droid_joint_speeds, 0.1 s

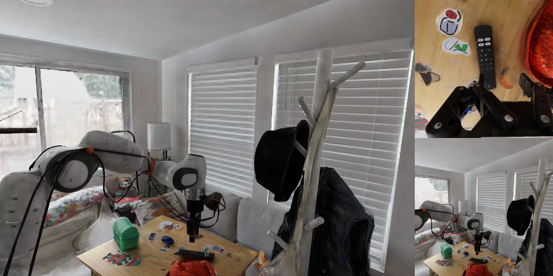R joints 6 11 -10 -105 0 115 -125, 601 -41 102, -3 -3 -100, -85 -52 4, 61. Camera -58 -730 650, 72 68 -14, 69 -72 3

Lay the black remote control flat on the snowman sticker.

[-0.01, 0.07, 0.01, 0.04, 0.02, 0.04, -0.17, 0.30]
